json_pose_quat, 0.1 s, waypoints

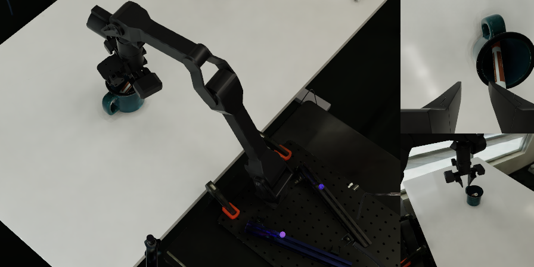R 427 18 161, 6 -4 -100, 95 -31 7, 31. Camera -233 573 1325, 32 -40 -86, -78 -63 0
{"arm": {"position": [0.427, 0.018, 0.161], "rotation": [0.032, 0.808, 0.589, 0.014], "gripper": 0.031}}

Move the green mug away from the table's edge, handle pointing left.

{"done": true}
